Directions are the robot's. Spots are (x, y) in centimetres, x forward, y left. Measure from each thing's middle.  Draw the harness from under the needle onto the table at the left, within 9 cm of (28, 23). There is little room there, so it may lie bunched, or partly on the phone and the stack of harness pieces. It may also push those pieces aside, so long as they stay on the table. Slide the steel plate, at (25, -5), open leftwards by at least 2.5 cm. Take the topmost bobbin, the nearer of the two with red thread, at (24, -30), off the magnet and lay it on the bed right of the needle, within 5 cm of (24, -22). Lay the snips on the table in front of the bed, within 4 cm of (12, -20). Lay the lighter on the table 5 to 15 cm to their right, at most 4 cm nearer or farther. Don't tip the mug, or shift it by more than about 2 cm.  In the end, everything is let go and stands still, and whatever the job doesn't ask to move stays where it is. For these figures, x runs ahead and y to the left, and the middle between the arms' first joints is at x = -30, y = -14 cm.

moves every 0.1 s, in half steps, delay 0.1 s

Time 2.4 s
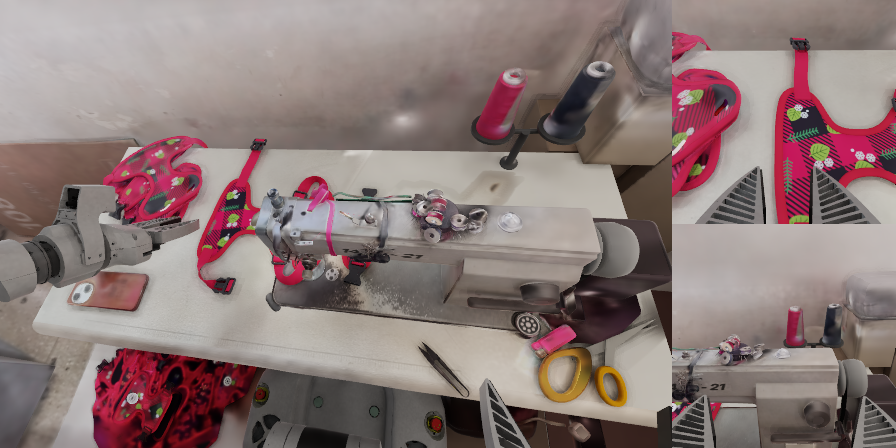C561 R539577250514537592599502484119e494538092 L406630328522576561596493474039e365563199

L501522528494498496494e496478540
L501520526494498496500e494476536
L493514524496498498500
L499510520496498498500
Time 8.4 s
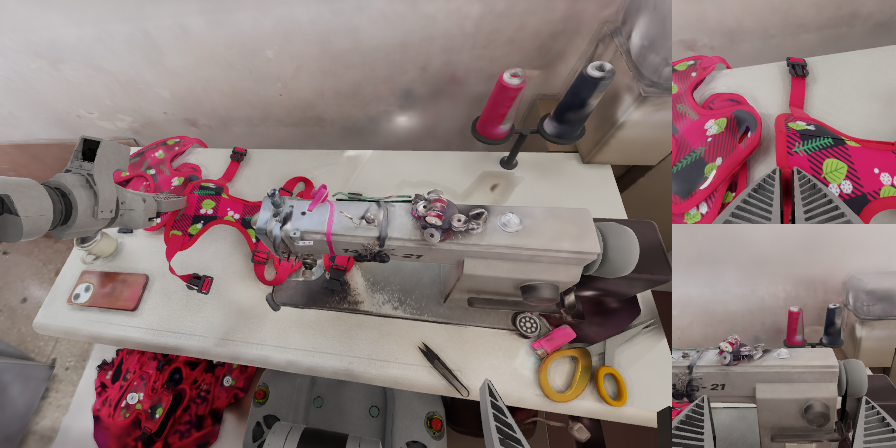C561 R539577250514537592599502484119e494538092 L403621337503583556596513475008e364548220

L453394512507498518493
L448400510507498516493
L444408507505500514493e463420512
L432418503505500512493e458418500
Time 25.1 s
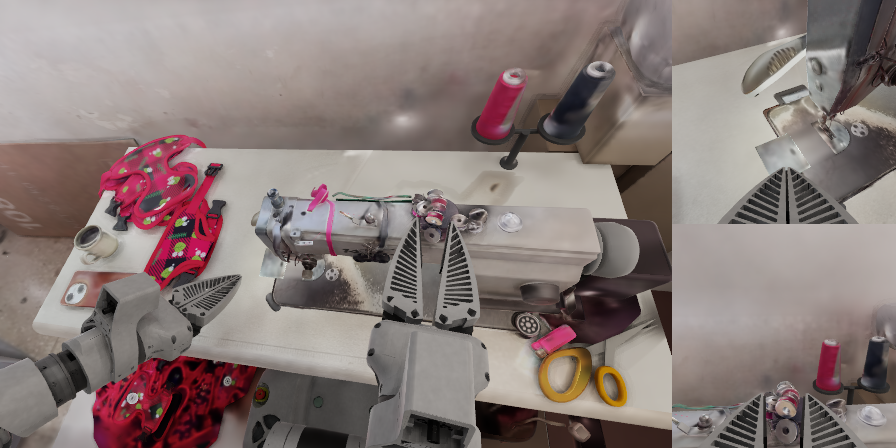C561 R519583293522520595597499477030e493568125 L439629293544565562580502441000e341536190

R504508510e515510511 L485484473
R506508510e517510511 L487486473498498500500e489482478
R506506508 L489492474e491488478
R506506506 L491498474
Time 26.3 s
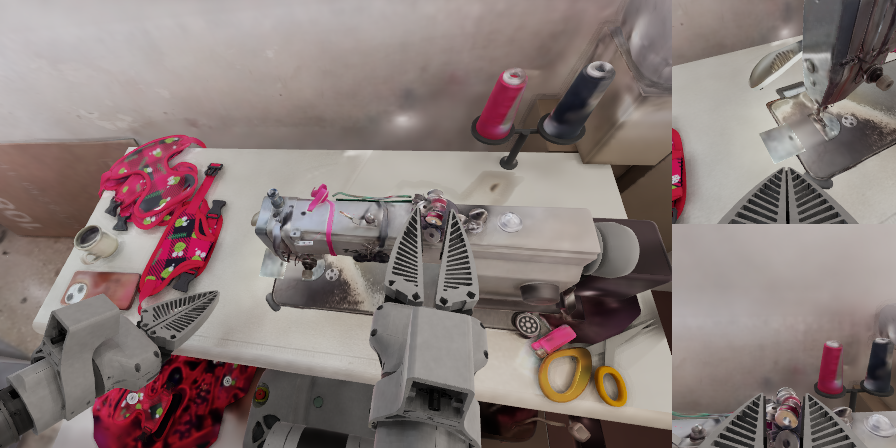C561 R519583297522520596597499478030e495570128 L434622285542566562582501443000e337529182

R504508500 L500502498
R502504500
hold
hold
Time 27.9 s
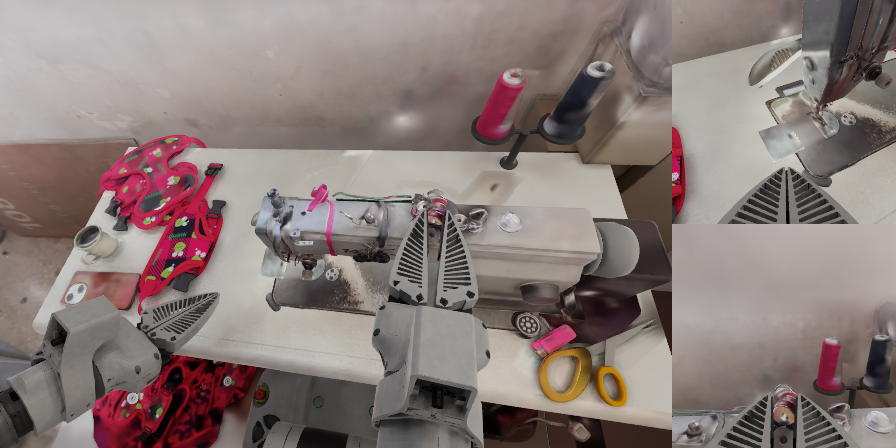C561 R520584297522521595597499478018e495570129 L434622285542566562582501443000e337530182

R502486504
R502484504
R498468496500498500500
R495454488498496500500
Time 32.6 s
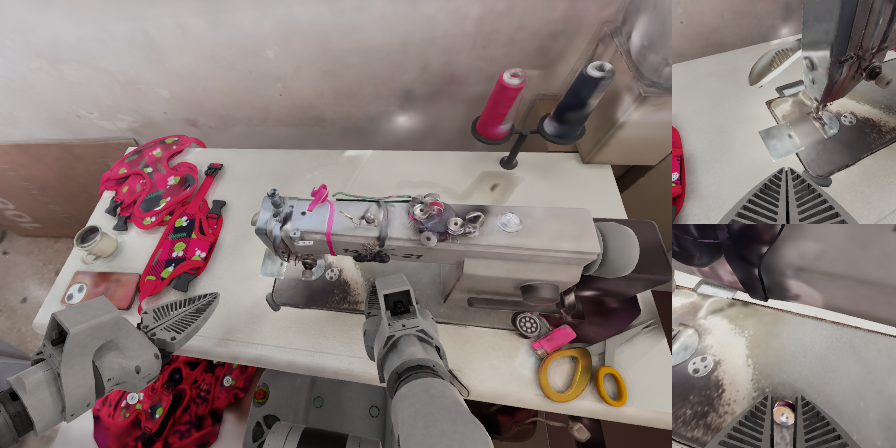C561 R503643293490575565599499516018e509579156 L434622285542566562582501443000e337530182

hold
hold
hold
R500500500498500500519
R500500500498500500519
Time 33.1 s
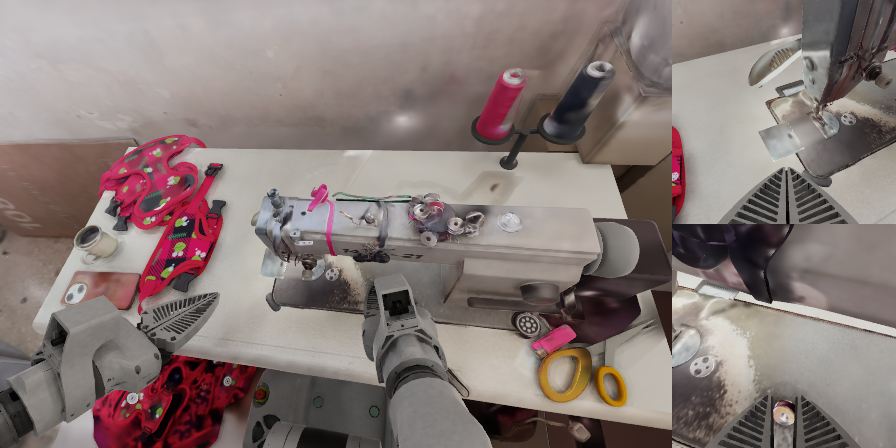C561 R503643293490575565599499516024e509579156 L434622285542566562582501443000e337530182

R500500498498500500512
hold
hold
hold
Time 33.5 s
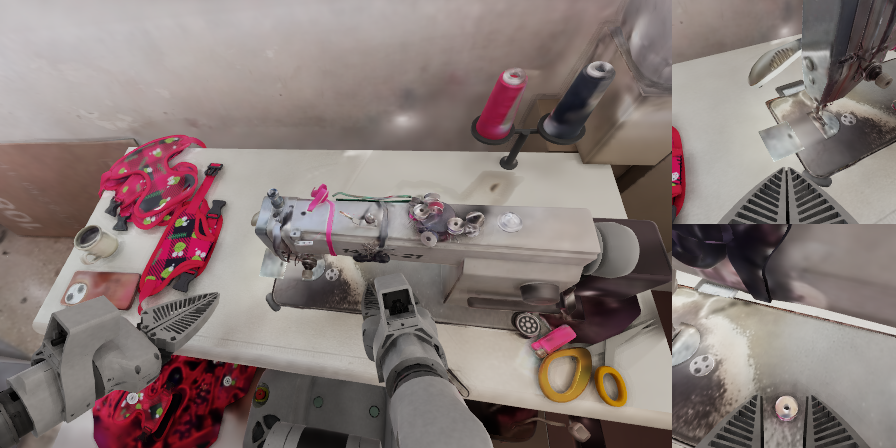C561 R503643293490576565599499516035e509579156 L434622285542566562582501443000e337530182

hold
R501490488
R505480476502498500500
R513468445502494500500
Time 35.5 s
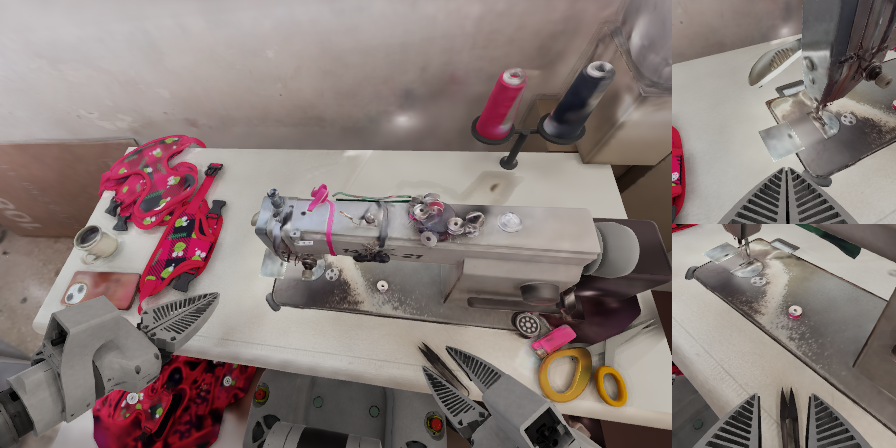C561 R523636260463575555583499556039e548567130 L434622285542566562582501443000e337530182

R516504489500494498500
R514504489
R516504489500496500500
R514504489500494500500
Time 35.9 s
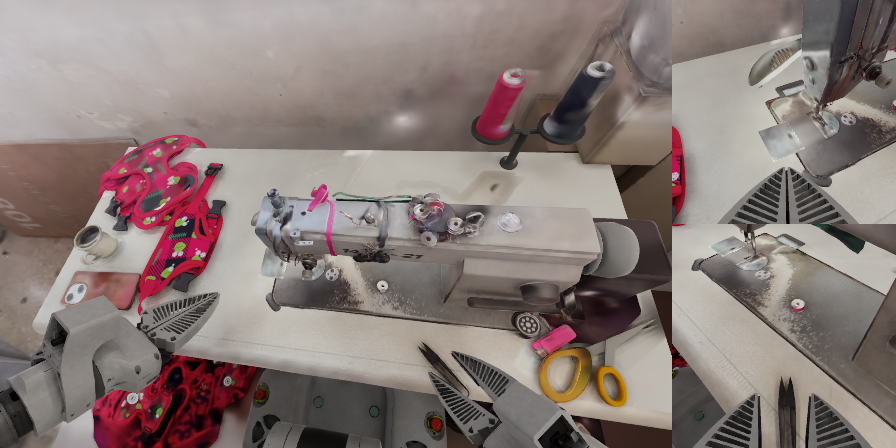C561 R524636258461575553580499560039e551565129 L434622285542566562582501443000e337530182

R514502493
R508500496
R506500498
R506500500
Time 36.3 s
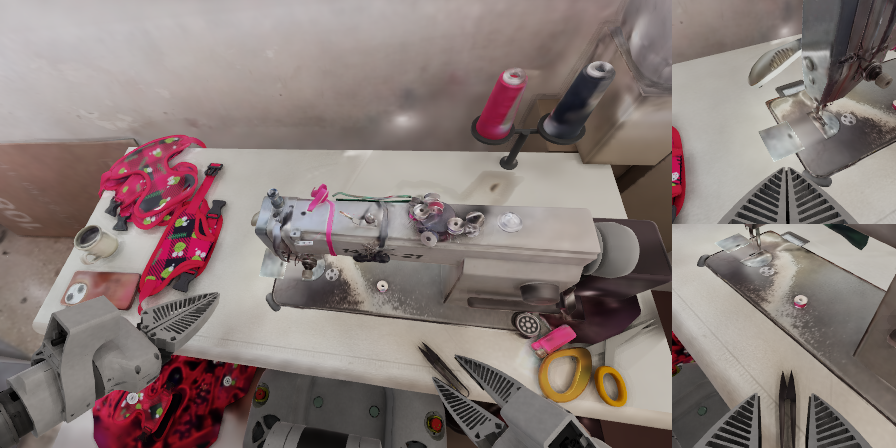C561 R525637257460575552579499561039e552564128 L434622285542566562582501443000e337530182

R506500500
R506500500
hold
hold
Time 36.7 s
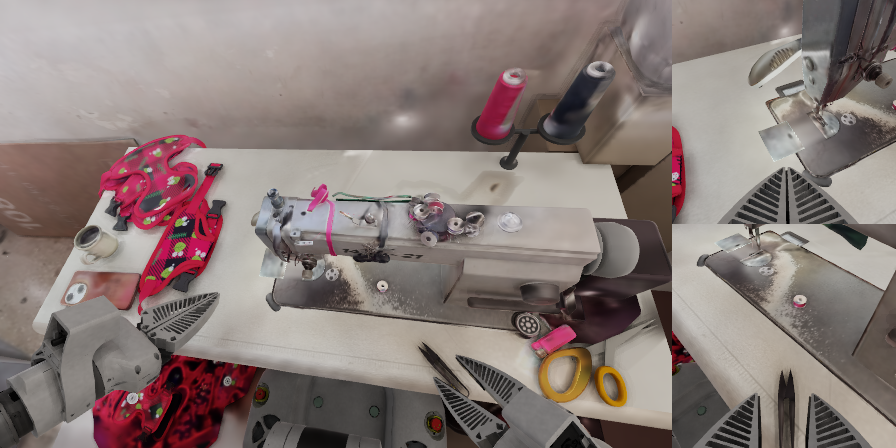C561 R526637257460575552579499561040e552564128 L434622285542566562582501443000e337530182

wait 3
R498508504
R496516506
R492524510500502500500
R495522512
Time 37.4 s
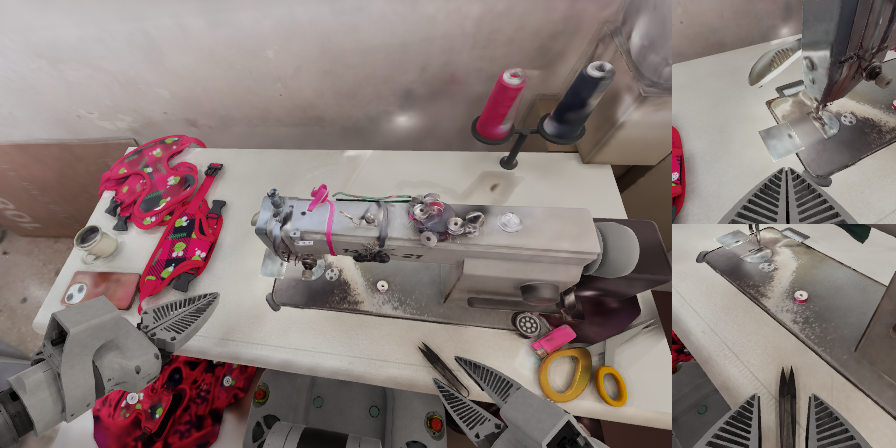C561 R526639257460576552579499561040e551564129 L434622285542566562582501443000e337530182

R495518512
R497514512
R498512510
R498510508
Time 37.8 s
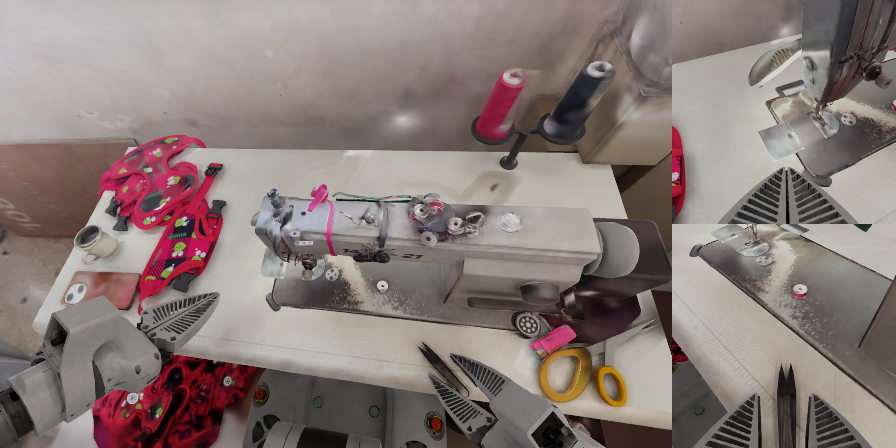C561 R525643258461576552579499561040e550566130 L434622285542566562582501443000e337530182

R496510508
R496510508
R496510508
R496508508
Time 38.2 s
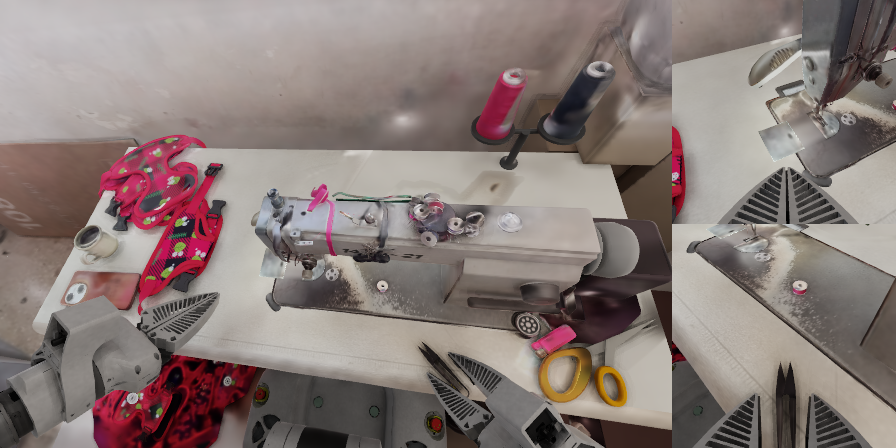C561 R525645259461576552580499561040e550566131 L434622285542566562582501443000e337530182

R498502506
R500500506
R498500504
R498500504
R498498504
R498498504
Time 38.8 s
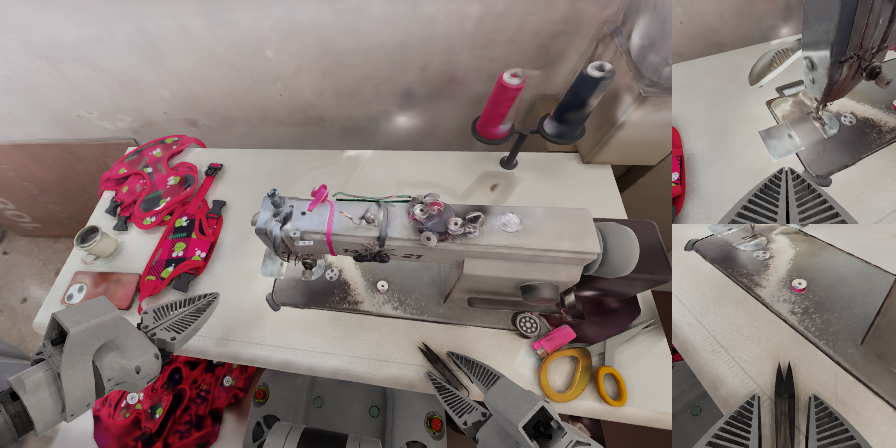C561 R524646259461576552580499561040e549567131 L434622285542566562582501443000e337530182

hold
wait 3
R500500500500502500466
R500500500500502500466
R500502496498500500486
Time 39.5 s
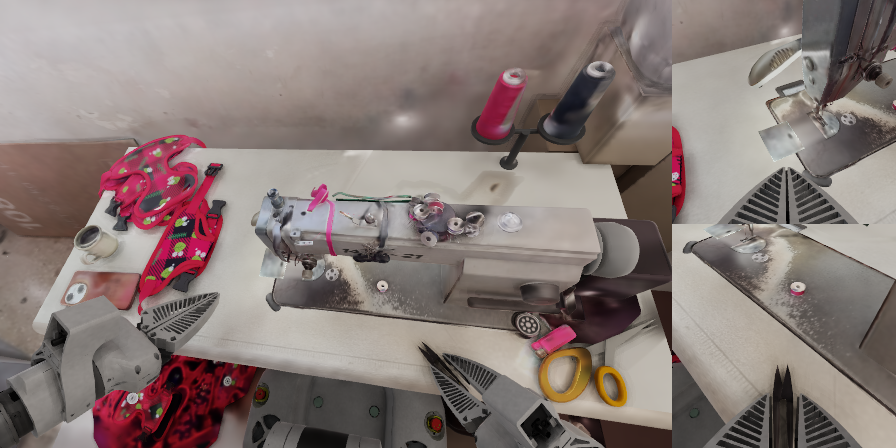C561 R524645260461575553580499560011e549567131 L434622285542566562582501443000e337530182

hold
hold
hold
R496486500500506500490
R492470502500512500490
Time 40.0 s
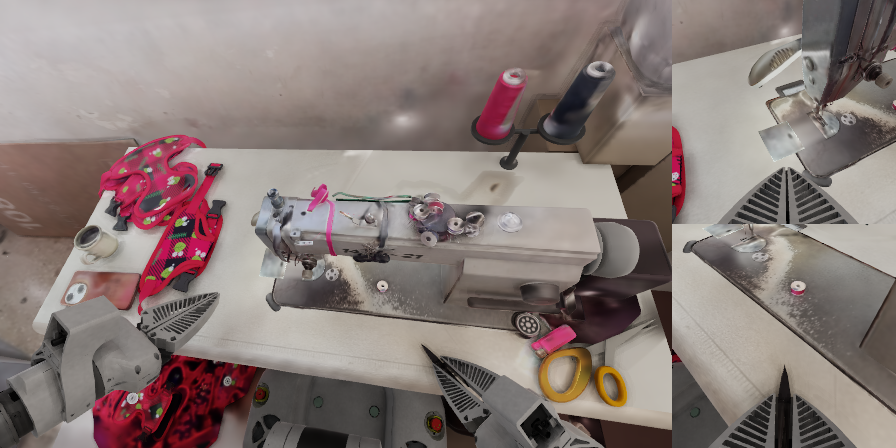C561 R524645260462576553580499560011e548567131 L434622285542566562582501443000e337530182

R468454509500522500490
R447450516500530502490
R429468519502528502490
R429484525502526502490
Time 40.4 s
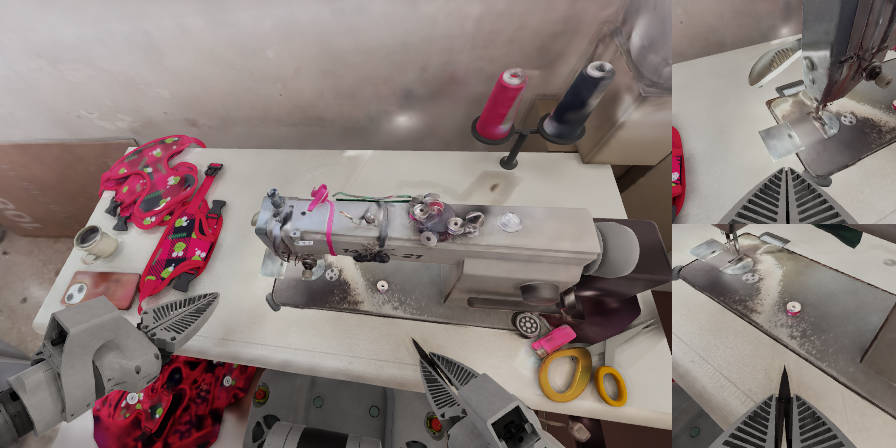C561 R517638261471576558589499546011e540570129 L434622285542566562582501443000e337530182

R437488525502524502490
R441490527502524502490
R435492527502524502490
R439492527502522502490
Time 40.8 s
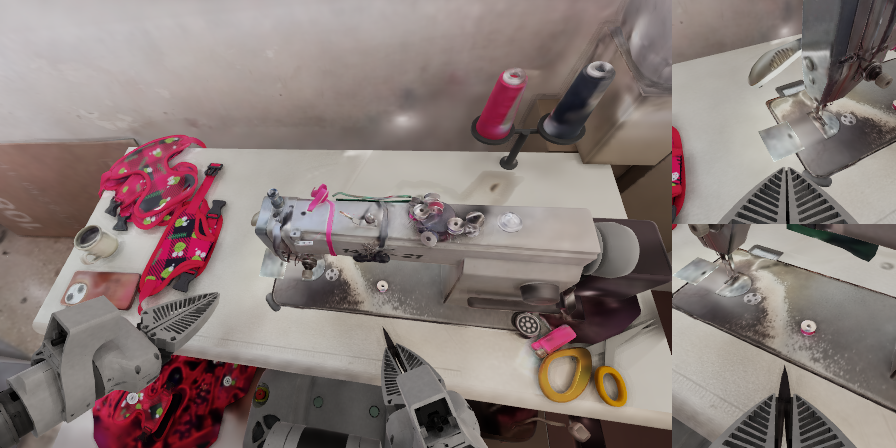C561 R502638265483576562596499529011e521574131 L434622285542566562582501443000e337530182

R449500524502518502490
R459512520500514500490
R465514516500512500490
R475508513502508502490
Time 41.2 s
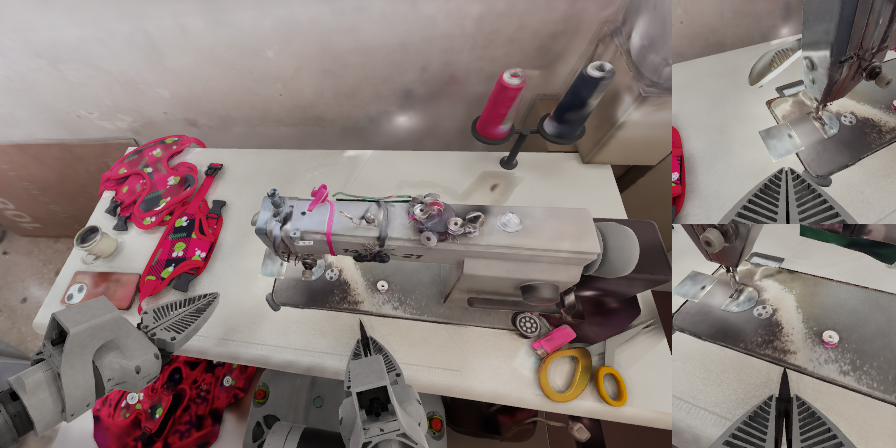C561 R494639268489576564598498519011e509575132 L434622285542566562582501443000e337530182

R482510511
R490516506
R494516502
R496512502
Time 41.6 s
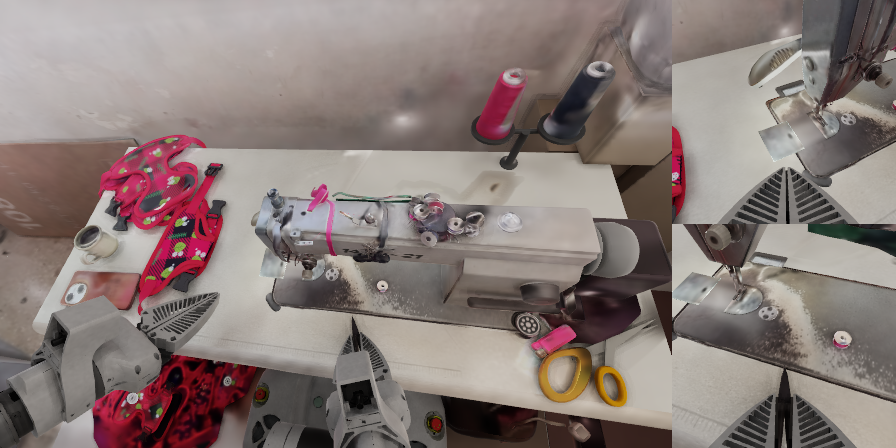C561 R490642270489576565599499517011e505574133 L434622285542566562582501443000e337530182

R494512502
R494512502
R496510502
R496510504
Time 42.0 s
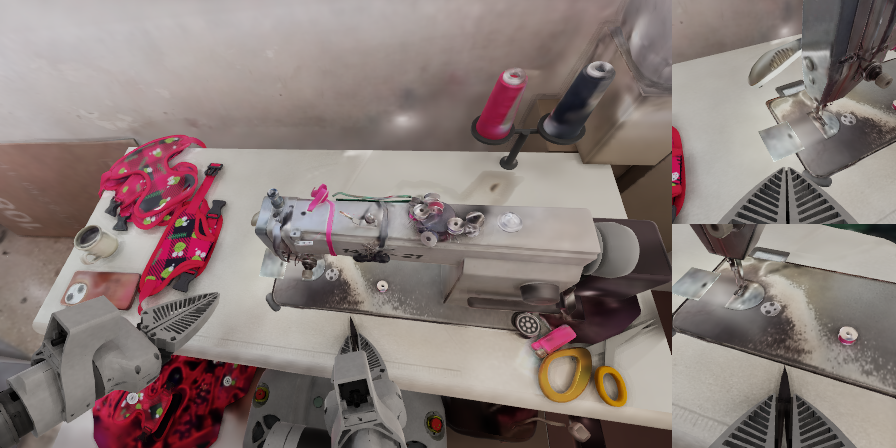C561 R489644270489576565599499517011e504574133 L434622285542566562582501443000e337530182

R496506504e486498501
Re488498501
hold
hold
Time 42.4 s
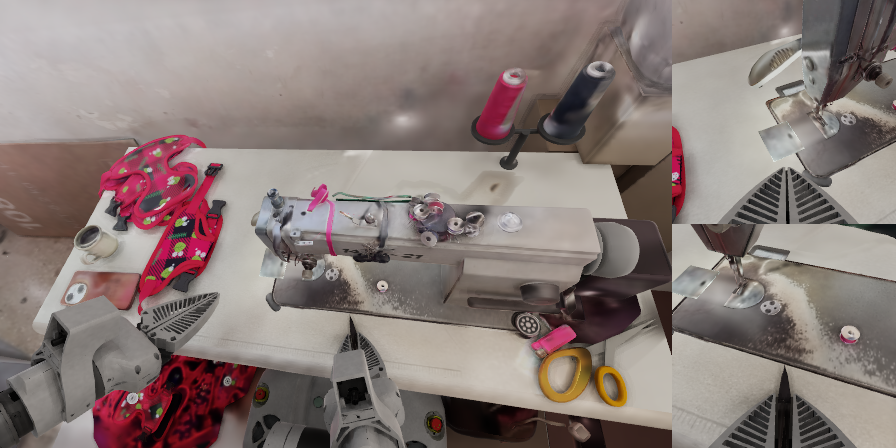C561 R489645270490576565599499517011e503574133 L434622285542566562582501443000e337530182

hold
R498500500500502500523
R500500500500502500523
R500500498500500500518
hold
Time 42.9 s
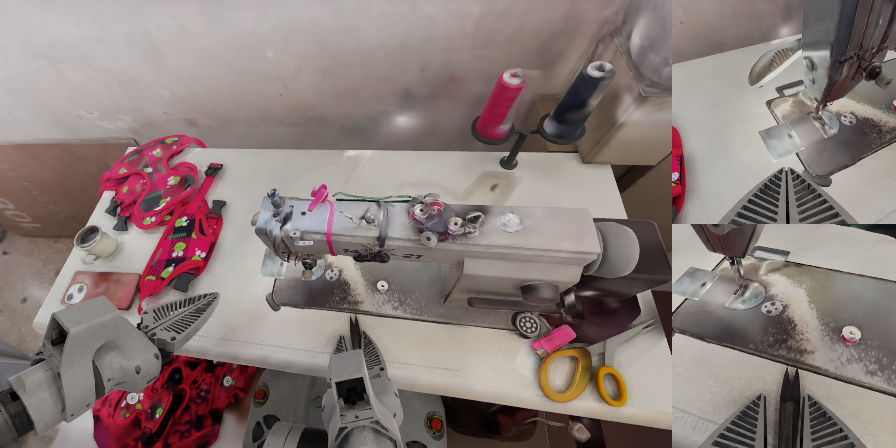C561 R489645270490575565599499516031e502574133 L434622285542566562582501443000e337530182

hold
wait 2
R504482498
R508466494
R535450486
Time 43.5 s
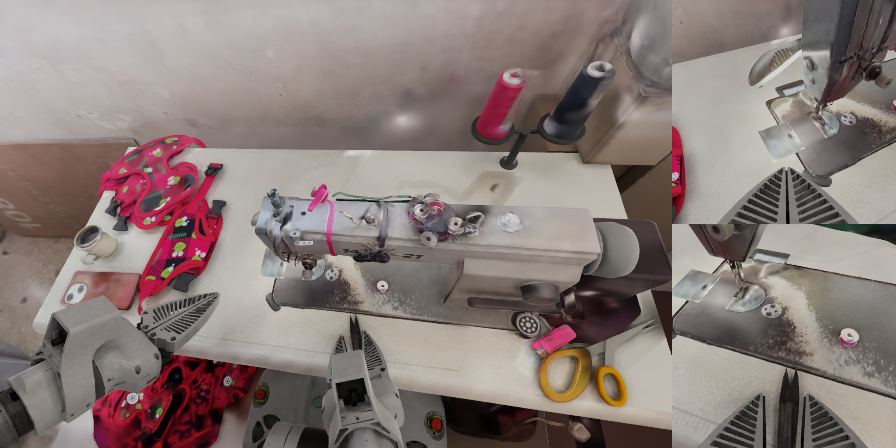C561 R489642270490575565599499516031e504574132 L434622285542566562582501443000e337530182

R559438479502498500500
R575460483504496500516
R569488483504494502516
R567500485504494500509
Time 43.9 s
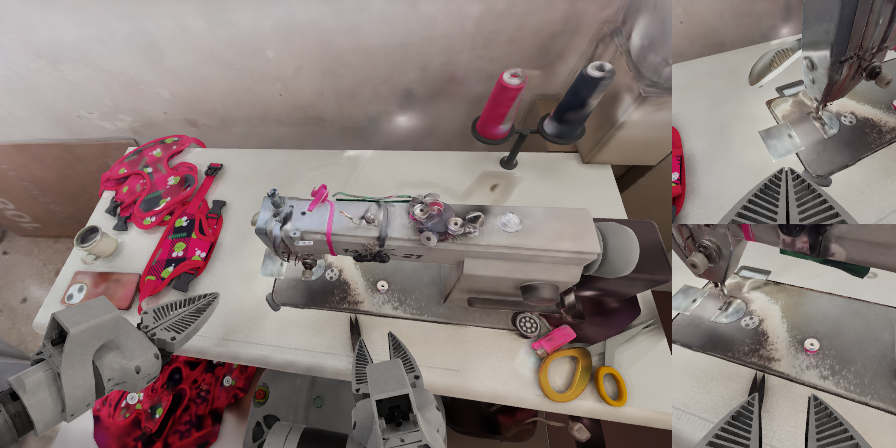C561 R503634267488574567598499518046e511573129 L434622285542566562582501443000e337530182

R567500487504494500512
R567500487504494502511
R567502487504494502506
R567506485504496500512
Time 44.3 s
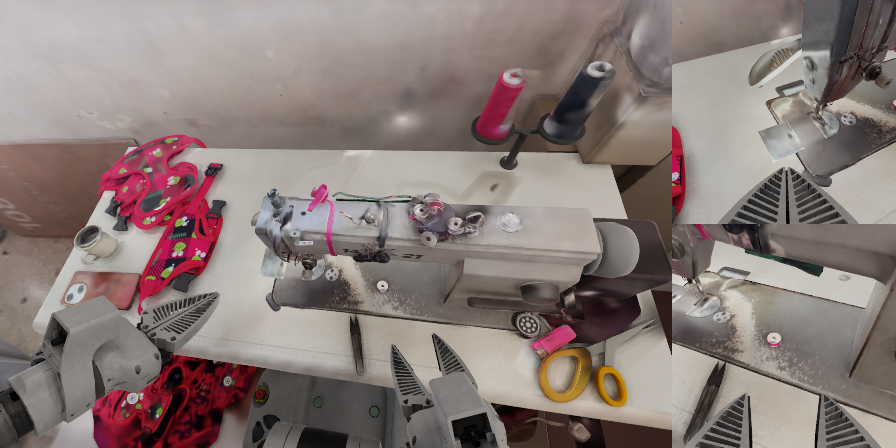C561 R517633265485571569597499522057e520572125 L434622285542566562582501443000e337530182

R567508487504496500511
R565508487502494502506
R570506491502496502510
R570506493504496502509
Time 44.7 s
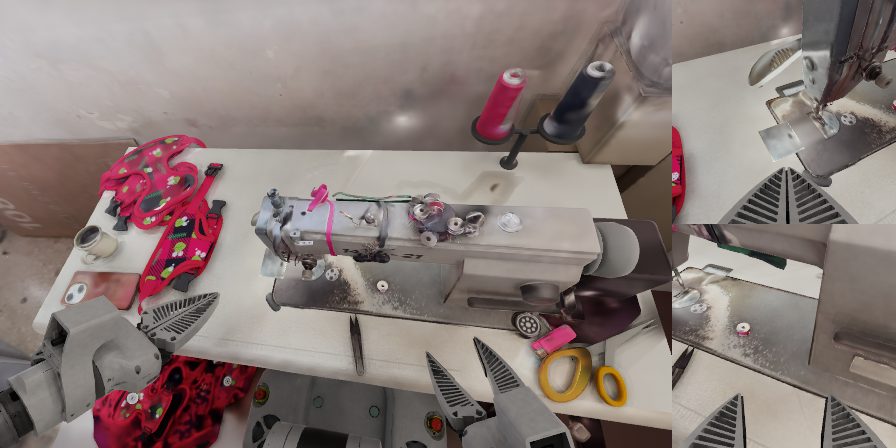C561 R532634264483569570597499525071e527570122 L434622285542566562582501443000e337530182

R568508493504496502505
R570510493502498500508
R572508495502498500508
R570506497504498502500
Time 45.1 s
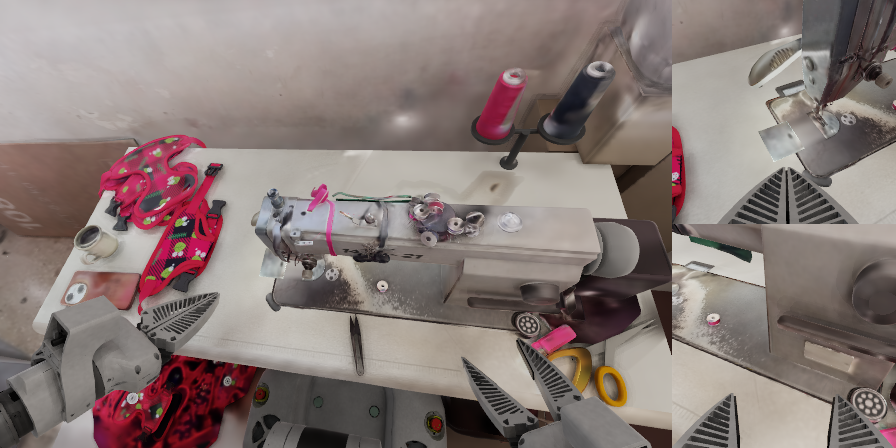C561 R546635262481567572596499527082e533569122 L434622285542566562582501443000e337530182

R572506501504498502508
R572506505504500502508
R568504507
R542500506504500500500
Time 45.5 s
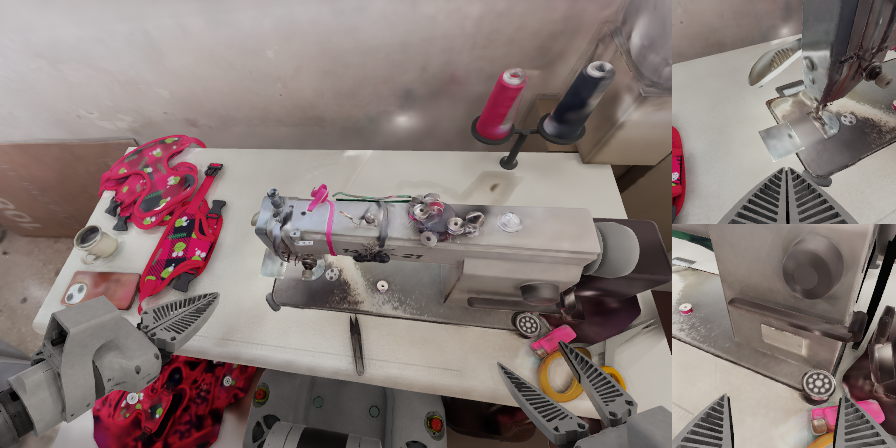C561 R558637261479566573596499528089e538569124 L434622285542566562582501443000e337530182

R534498506504498500508
R536498504504498502508
R538498506
R530498507
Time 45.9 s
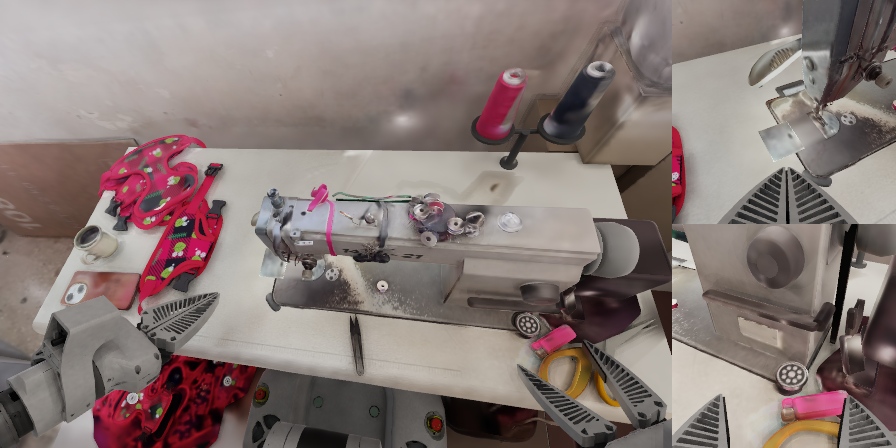C561 R566638261478564573596499529096e541569126 L434622285542566562582501443000e337530182

R524496507
R520494505
R516494505
R516494505
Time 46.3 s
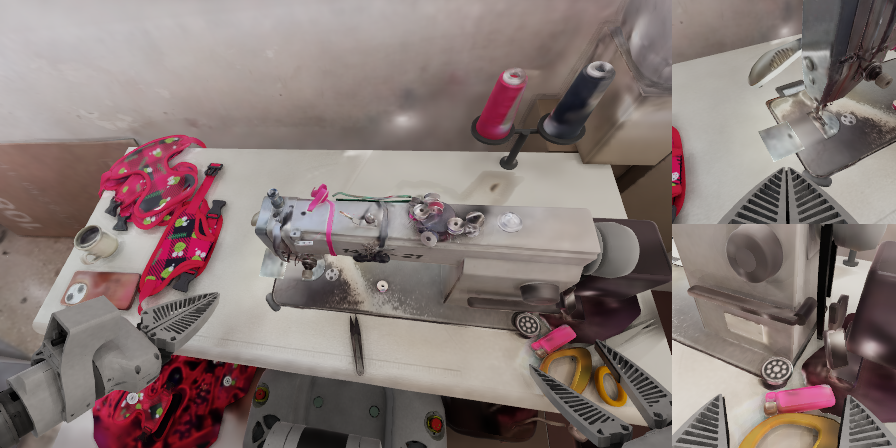C561 R570638261478564573596499529096e542569128 L434622285542566562582501443000e337530182

R516494507
R514496507
R514496505
R510494506
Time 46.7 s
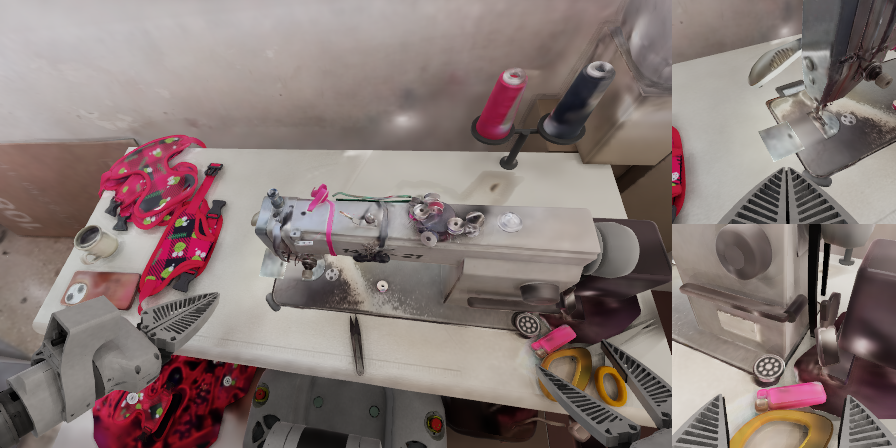C561 R572639261478564573596499529096e543569129 L434622285542566562582501443000e337530182

R506492506
R502492506
R502494506
R502494506
R502494506
